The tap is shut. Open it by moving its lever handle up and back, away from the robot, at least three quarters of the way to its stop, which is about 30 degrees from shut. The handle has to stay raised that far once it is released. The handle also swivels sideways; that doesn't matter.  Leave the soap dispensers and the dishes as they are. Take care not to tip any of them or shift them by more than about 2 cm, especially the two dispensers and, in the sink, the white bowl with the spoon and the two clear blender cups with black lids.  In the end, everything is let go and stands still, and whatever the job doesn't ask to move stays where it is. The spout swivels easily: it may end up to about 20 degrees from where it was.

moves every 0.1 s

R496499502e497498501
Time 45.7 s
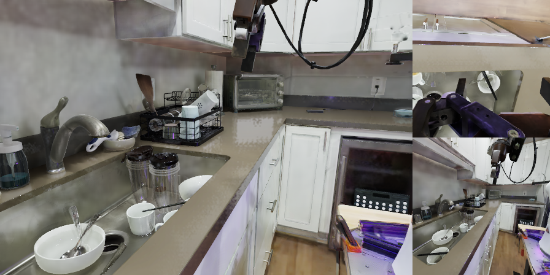C514 R513501363481596482473477406088e641435340

R484496508501501502500e489494502
R466493517503502505500e477487505
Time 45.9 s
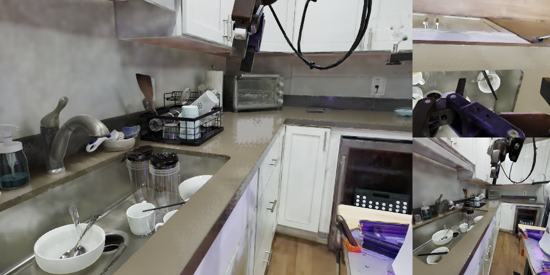C514 R513501363481596482473477406088e640435340

R443488530505503509500e460480509
R422486542506504511500e442474513
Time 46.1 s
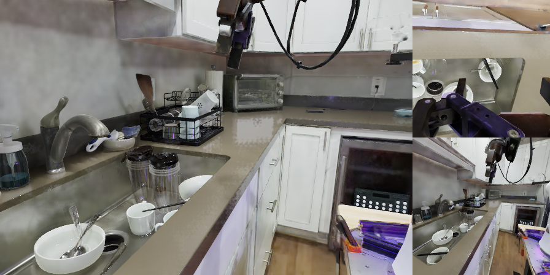C514 R504499366474595485472478407088e636432342

R405487553508505512500e425471518
R391491565509506514500e409471522
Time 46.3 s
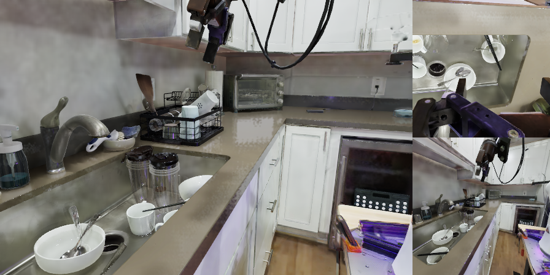C514 R491496373466593489471479407088e627429344

R380496574511506515500e397476526
R410500557508503510500e419484521
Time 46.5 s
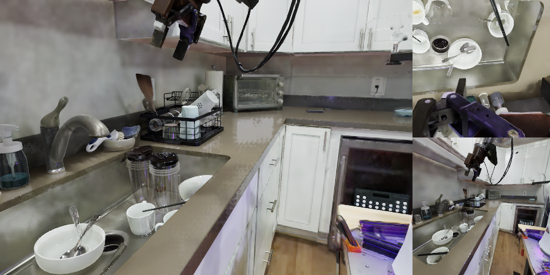C514 R476496382458591495469481407088e616425346

R407505560509503510500e414492524
R400506566511504512500e410500527
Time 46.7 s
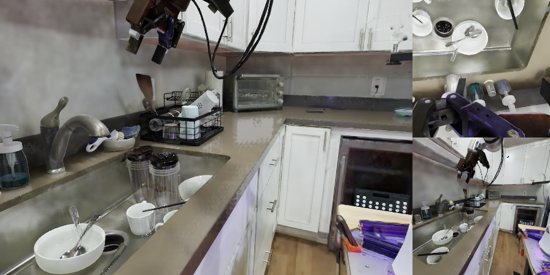C514 R466497388455590498468483407088e607424349

R390509576514505516500e401509531
R416510559511503511500e423510525
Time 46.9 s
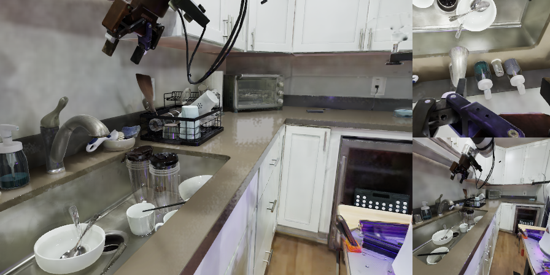C514 R449498399447584507466486407088e592424353

R417518560512503511500e420518527
R417521562513503512500e420525528
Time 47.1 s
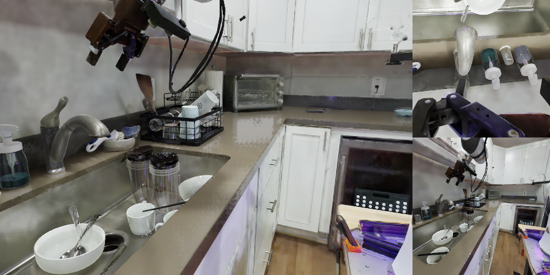C514 R438501407442581512465489407088e581427357

R415523566514503514500e418533530
R419530565515503514500e419540530
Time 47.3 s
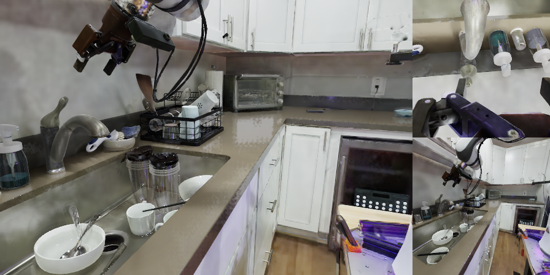C514 R427505415437576518463492407088e570430360

R427533560514502513500e426544529
R439530551513502511500e437543525
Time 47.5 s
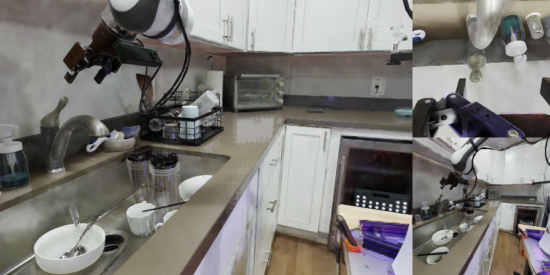C514 R417511423433570524462495408088e560436364

R453522540510501509500e452537520
R467511528508500507500e468527514
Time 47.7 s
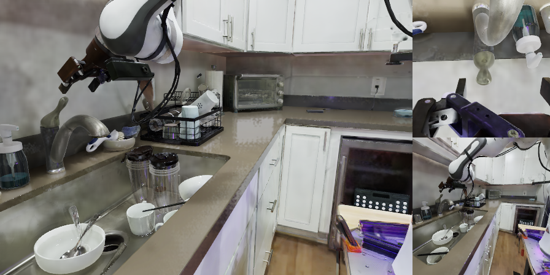C514 R411516428431567527461498408088e553441367

R479501518505500505500e482516509
R488494511504499503500
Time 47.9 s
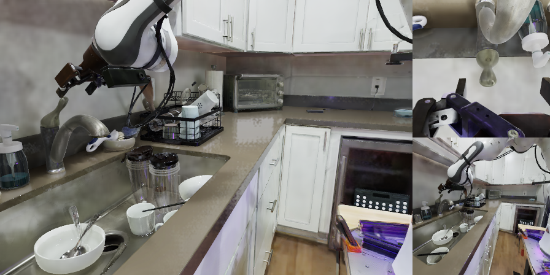C514 R408518430430565529461499408088e550444368

R493492507503499502500
R496492505
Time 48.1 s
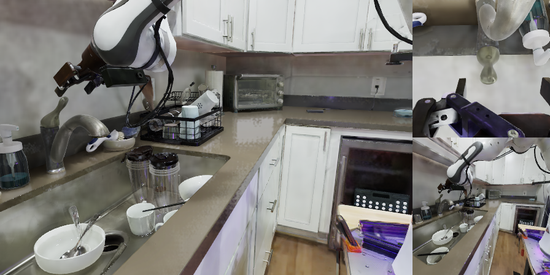C514 R408517431429564529461499408088e550444368

R498494505
R498496504
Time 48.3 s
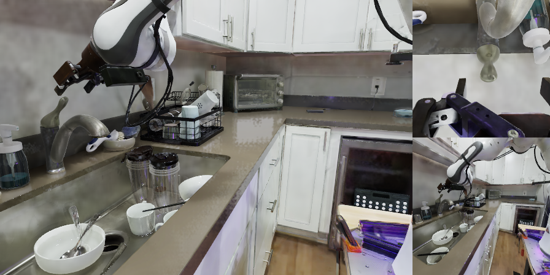C514 R407516431429564529461499408088e550444368

R499497504
R499498502
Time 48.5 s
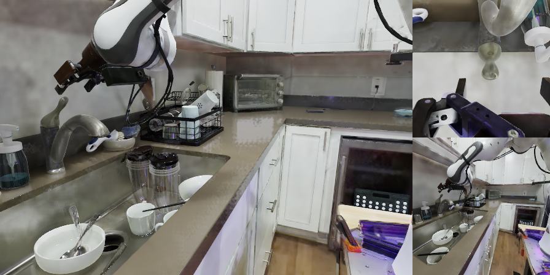C514 R407516432429563530462500408088e550444368

hold
hold
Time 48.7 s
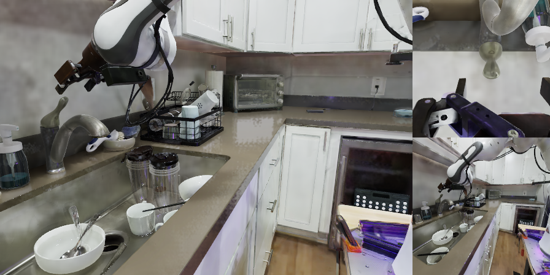C514 R407515432428563530462500408088e550444368

hold
hold
hold
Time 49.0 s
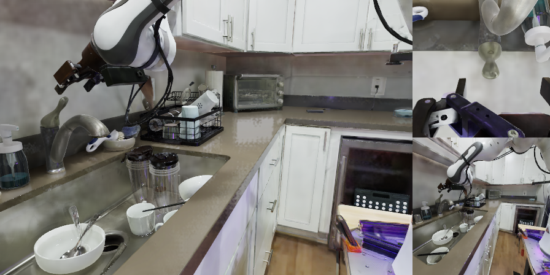C514 R407515432428563530462500408088e550444368

hold
hold
R494505506499501500488
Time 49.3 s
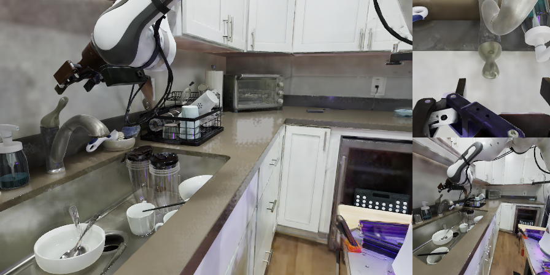C514 R407515432428563530462500408087e549445368

R488509511499502500488
R480516516499502500475
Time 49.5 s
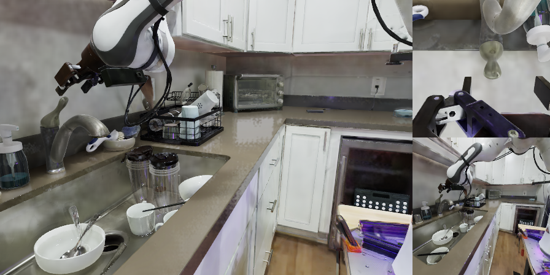C514 R406516433428563530462501408076e548446369

R474521518499503500484
R475521516499503499478
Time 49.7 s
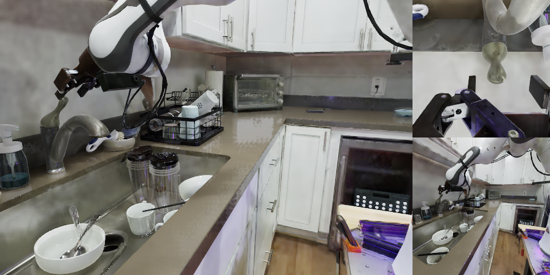C514 R403519436428562531461501408063e545449370

R477518514499503499487
R482513509499503499492
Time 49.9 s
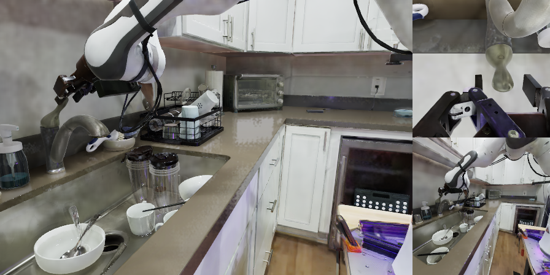C514 R400522438428562532460501408053e542453372

R486508505498503499500
R490504502498502499500
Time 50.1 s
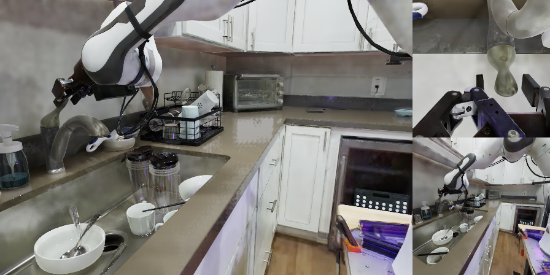C514 R398523439428562532460501408050e541455372

R493502500498502499500
R496501500498502498460
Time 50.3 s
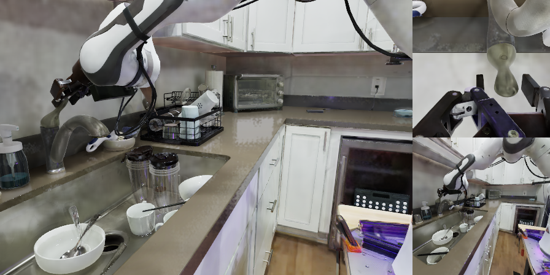C514 R397524439428561532460501408049e540456372

R498502499498502498460
R499502498498502498460
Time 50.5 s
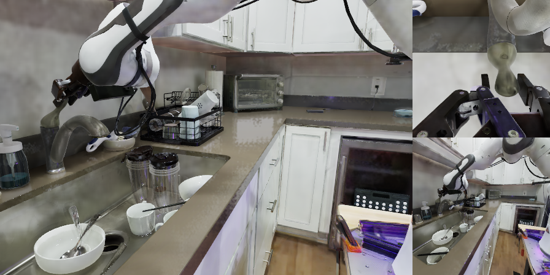C514 R397524439428561532460501408034e539456372

R500502498498502498461
R501502498498502498470
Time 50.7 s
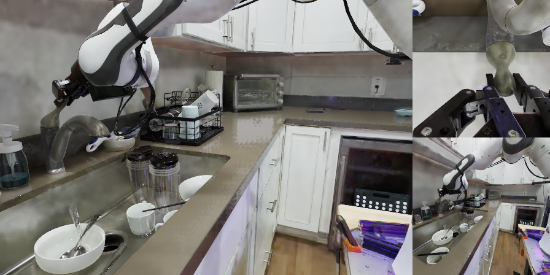C514 R396524439428562532460501408028e539456372

R501502499498502498472
R501502499498502498472
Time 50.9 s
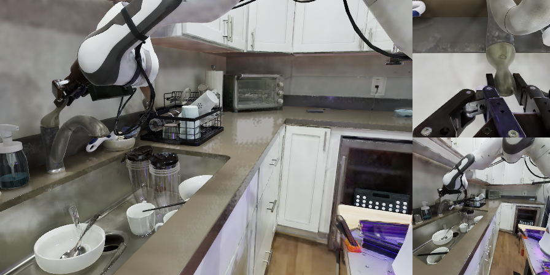C514 R396524439429562532459501409028e539456372

R501502500498501499472
hold
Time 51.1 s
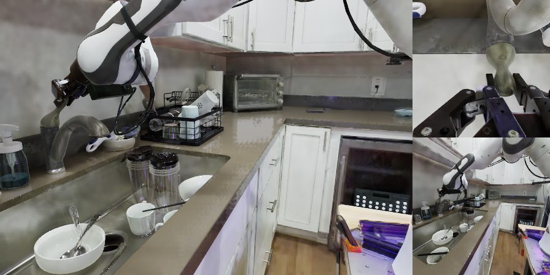C514 R396524439429563533459501409028e539456371

hold
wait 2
R497498502
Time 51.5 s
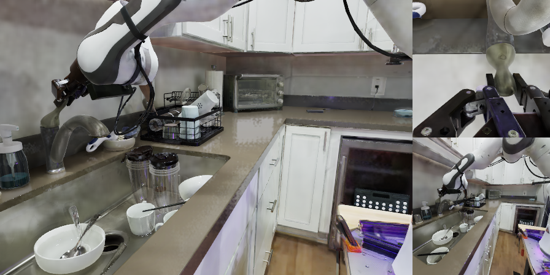C514 R396524439429563532459501409028e539456371

R493495505
R488492508
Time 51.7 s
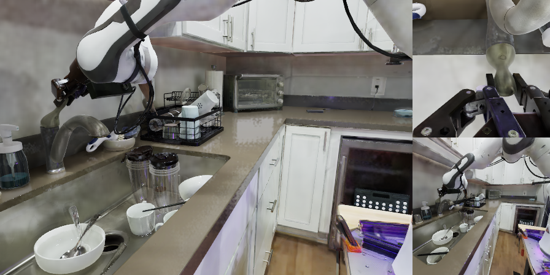C514 R396523439430564532459501409028e539457371

R483489511
R479488514
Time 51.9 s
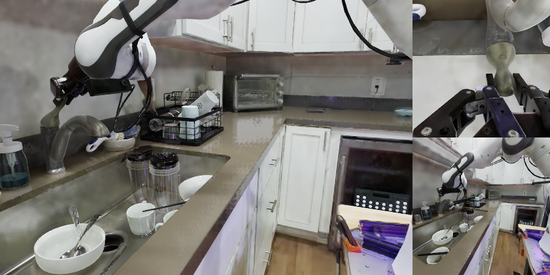C514 R395523440431566531459500409028e538457372

R476488515501501503490
R477490515502500503490
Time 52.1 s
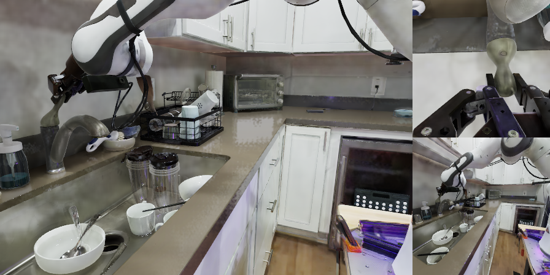C514 R393521441432566531458499409028e537459372

R478492514502500503490
R480494513503500503490
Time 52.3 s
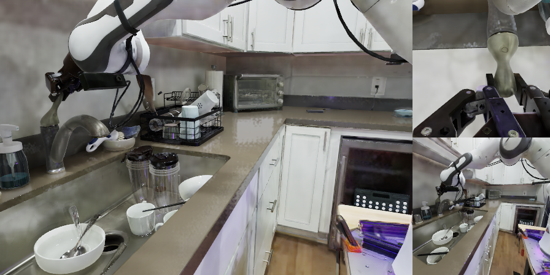C514 R391520442431566531458499409028e536460373

R482496513503499503490
R484498512503499503490
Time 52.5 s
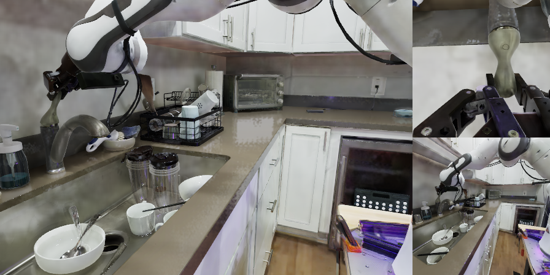C514 R390519443431565532457499410028e535462373

R484499511502499502490
R485500511502499502490
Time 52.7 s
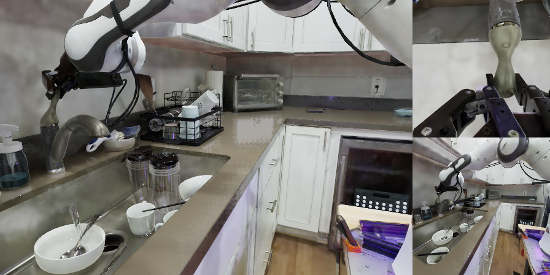C514 R388519444431565532457499410028e535464374

R488501509
R490502508502499502490
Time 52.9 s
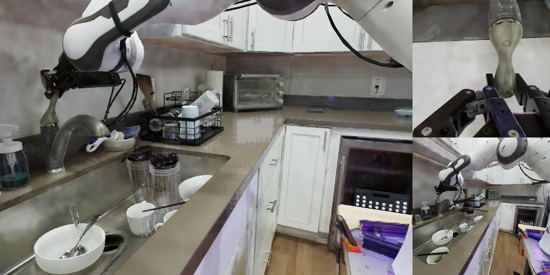C514 R387518444431565532457499410028e534465374

R492503507502499501490
R494503506
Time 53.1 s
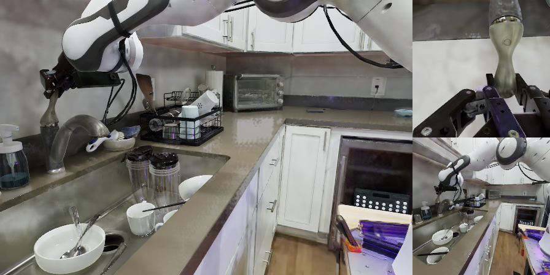C514 R387518444431565532457499410028e534466374

R495503505
R496503505
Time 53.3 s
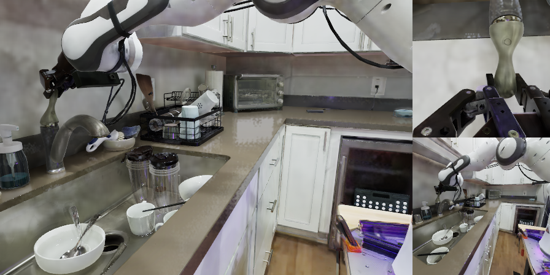C514 R387518445431565532457499410028e533466374

R496504505
R496504504
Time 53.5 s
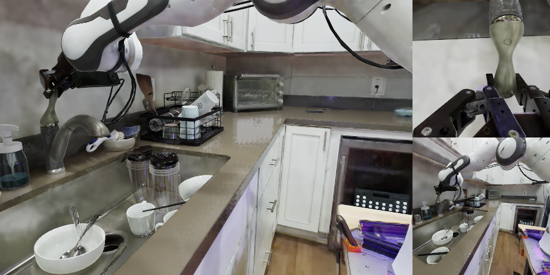C514 R386518445431565532457499410028e533466374

R497503504502499501516
R499503503502499501516
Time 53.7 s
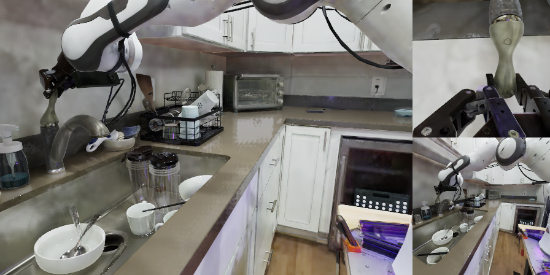C514 R386518445431565532457499410030e533466374

R503501500501499500534
R507497497500500500528
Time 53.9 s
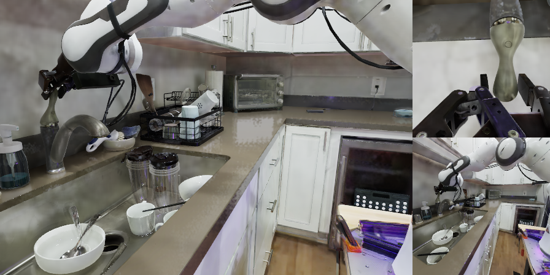C514 R387519445431565532457499410045e533466374

R518491491500500501533
R528487487500500500524
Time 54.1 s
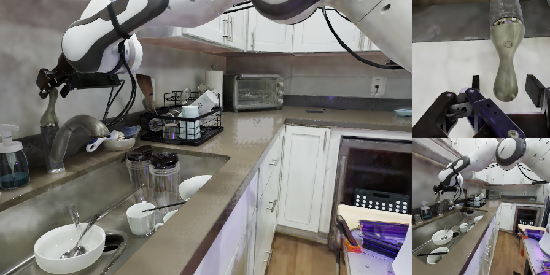C514 R387519445431565532457499410063e534465374

R532486484500500500515
R535486482500499500506
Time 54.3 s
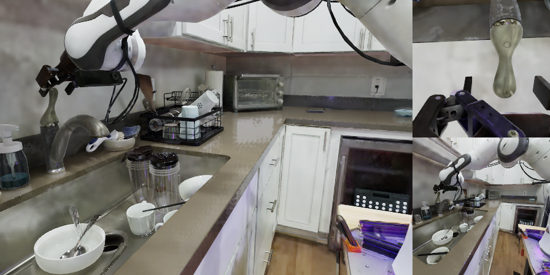C514 R389518444431565532457499410074e535463373

R535487482
R534490483
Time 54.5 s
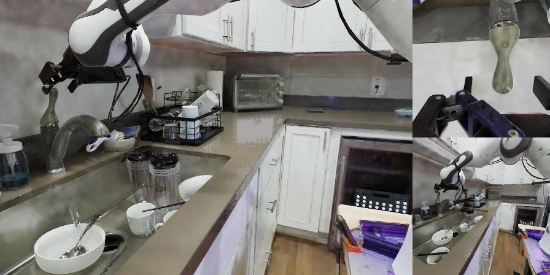C514 R393516443431565532456498410074e538458372

R531492484
R527493484
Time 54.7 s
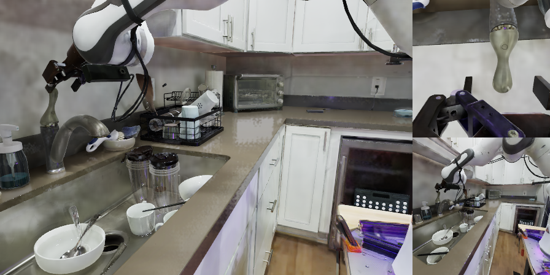C514 R395515442431565532456498410074e540455371

R522494485
R520494486
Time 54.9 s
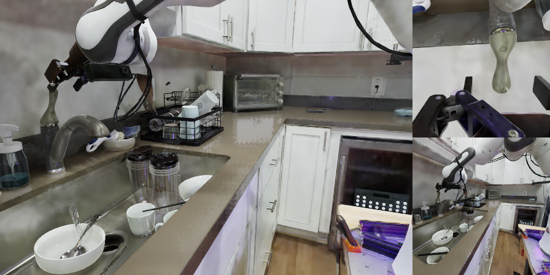C514 R397515441432566532456498410074e541454371

R520494487
R520493488
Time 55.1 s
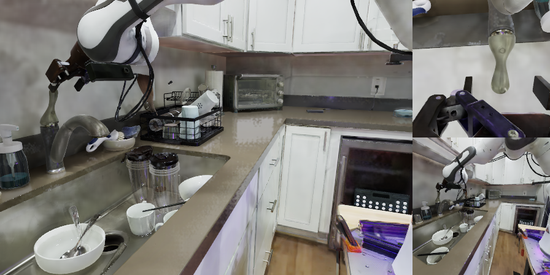C514 R398515440432566532456497410074e542452370

R519493488
R517493489502498501500
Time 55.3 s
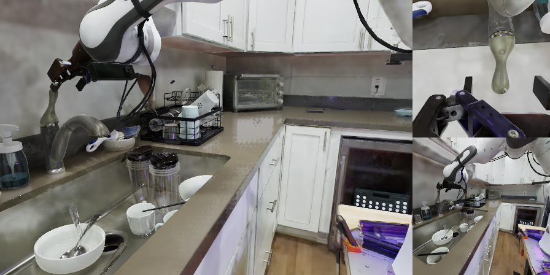C514 R400514440432566532456497410074e543451370

R514493489502498501500
R512494491502498501500
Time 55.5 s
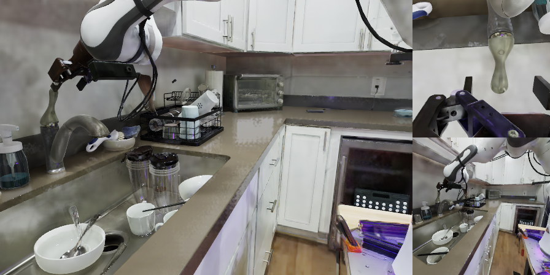C514 R400514439432566532456497410074e543451370

R511495492502498501500
R510495493502498501500
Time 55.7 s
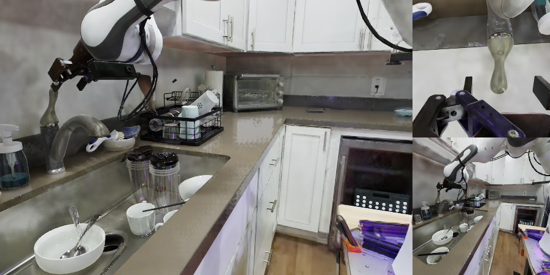C514 R400514439432566532456497410074e544450369

R510495493503498501500
R510497493
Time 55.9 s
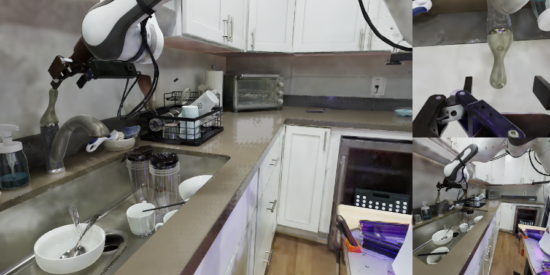C514 R401512438430564532456498410074e544449369

R509502494
R507505496
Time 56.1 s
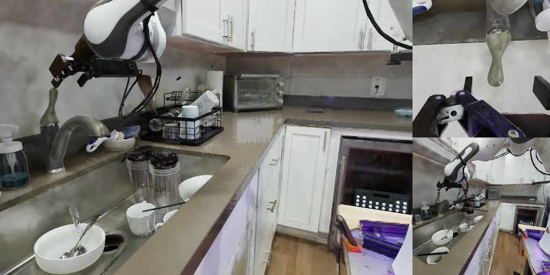C514 R402512437430564532457498410074e546448368

R504506499
R501505500
